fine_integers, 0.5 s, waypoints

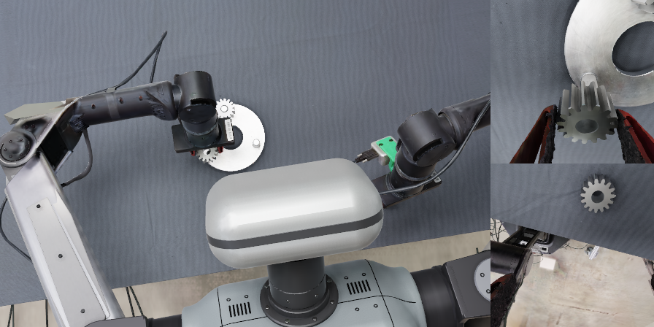R 156 -229 145, -29 3 -96, 21 -97 -9, 95. L 321 89 63, -18 1 -98, -2 -100 0, 42. Camera 78 59 1314, 16 -3 -99, -18 -98 0
15561,-22947,14539,-30283,-3404,4371,9455,32138,8941,6347,-31240,365,2861,4202

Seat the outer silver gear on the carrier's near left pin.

15561,-22951,14539,-30285,-3405,4371,9451,32075,8380,6046,-31276,508,2765,0
